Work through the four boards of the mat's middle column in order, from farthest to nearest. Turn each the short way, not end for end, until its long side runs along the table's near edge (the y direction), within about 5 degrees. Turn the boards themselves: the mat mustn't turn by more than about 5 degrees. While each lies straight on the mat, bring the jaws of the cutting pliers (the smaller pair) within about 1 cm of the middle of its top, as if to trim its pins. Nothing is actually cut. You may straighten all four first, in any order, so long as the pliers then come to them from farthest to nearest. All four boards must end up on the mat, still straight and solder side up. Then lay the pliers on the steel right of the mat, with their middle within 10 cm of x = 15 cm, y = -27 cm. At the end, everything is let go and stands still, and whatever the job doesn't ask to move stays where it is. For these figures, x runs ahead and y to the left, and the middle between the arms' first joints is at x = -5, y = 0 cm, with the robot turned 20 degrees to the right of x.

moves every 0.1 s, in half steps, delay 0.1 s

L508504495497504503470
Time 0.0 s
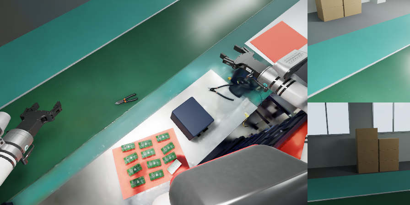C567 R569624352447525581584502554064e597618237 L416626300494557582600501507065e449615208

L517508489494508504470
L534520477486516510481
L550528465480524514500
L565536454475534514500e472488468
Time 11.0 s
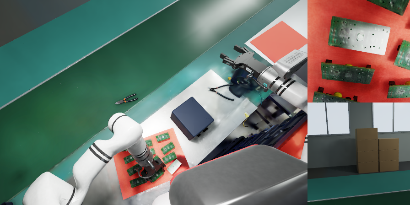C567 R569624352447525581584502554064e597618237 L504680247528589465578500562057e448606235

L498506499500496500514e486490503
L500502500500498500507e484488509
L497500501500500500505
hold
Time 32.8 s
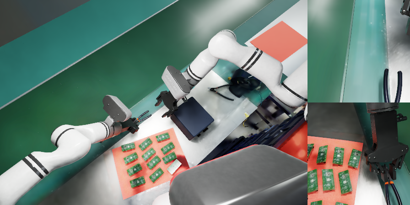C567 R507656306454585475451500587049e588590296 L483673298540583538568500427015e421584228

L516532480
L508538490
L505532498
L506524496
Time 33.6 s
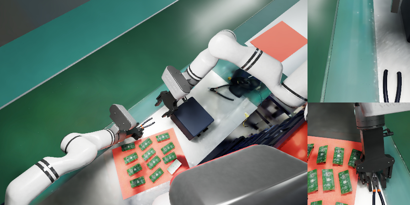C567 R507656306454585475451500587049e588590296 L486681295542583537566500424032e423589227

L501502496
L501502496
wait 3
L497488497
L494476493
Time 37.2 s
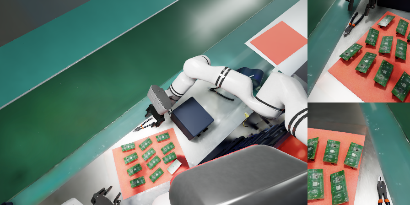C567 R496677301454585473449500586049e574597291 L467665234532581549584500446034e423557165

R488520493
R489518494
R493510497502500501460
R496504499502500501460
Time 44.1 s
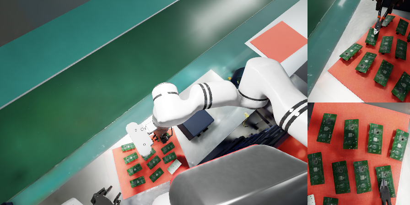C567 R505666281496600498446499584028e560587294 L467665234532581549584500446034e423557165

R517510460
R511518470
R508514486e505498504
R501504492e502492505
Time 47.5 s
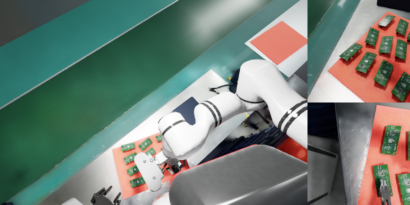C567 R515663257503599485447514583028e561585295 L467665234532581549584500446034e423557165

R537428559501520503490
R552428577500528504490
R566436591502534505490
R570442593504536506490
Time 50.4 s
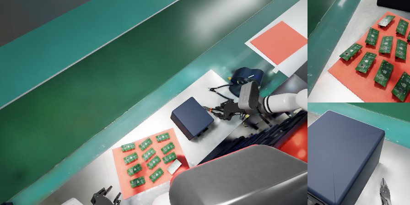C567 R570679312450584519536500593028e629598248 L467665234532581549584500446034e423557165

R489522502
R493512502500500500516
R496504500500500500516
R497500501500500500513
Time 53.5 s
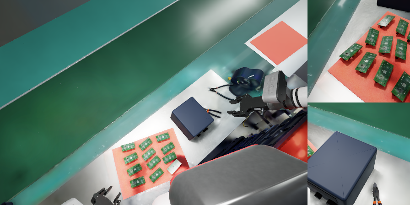C567 R577657309450584519536501593042e638586245 L467665234532581549584500446034e423557165

hold
hold
hold
hold
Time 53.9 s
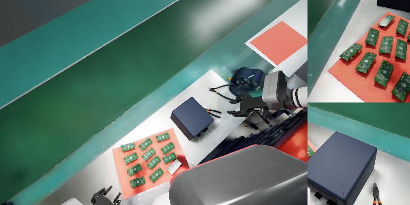C567 R577657309450584519536501593042e638586245 L467665234532581549584500446034e423557165

done
